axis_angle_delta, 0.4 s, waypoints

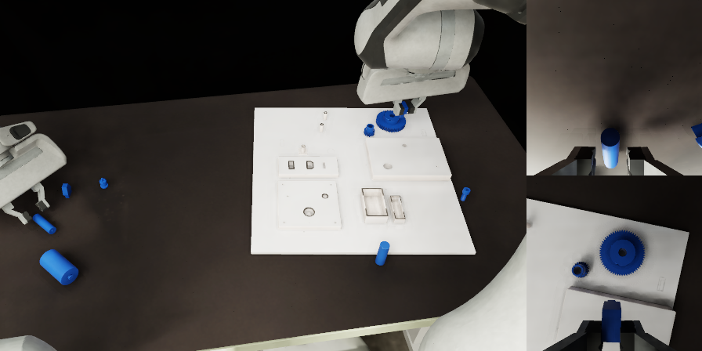R 608 -345 100, -1 0 -100, 10 -99 0, 12. L 485 356 27, -45 -46 -77, 72 -70 0, 22. Camera -107 5 716, 68 -7 -73, -10 -99 0

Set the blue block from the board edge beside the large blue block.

right position: -3.0 10.4 0.0; rotation: 0.00 -0.03 1.00 13.6; gripper: 0.0
left position: 0.9 -1.1 7.0; rotation: 0.31 0.94 -0.14 0.3
